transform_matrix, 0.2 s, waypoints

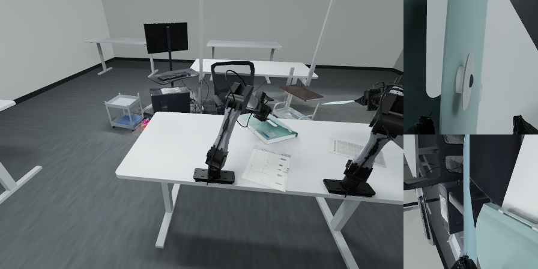R 353 -412 300, 86 28 -43, -42 -12 -90, 1. L 487 -16 110, 53 -64 -56, 32 -46 83, 39. Camera -690 295 715, 83 9 -55, 11 -99 0
right matrix: 0.309 -0.416 0.855 0.353 -0.951 -0.125 0.283 -0.412 -0.011 -0.901 -0.434 0.300; gripper: 0.001
left matrix: 0.790 0.315 0.526 0.487 0.612 -0.463 -0.641 -0.016 0.042 0.828 -0.559 0.110; gripper: 0.039

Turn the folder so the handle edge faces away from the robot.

right matrix: 0.302 -0.425 0.853 0.353 -0.953 -0.121 0.277 -0.412 -0.014 -0.897 -0.441 0.300; gripper: 0.000
left matrix: 0.893 0.291 0.344 0.476 0.447 -0.478 -0.756 -0.027 -0.056 0.829 -0.557 0.113; gripper: 0.040
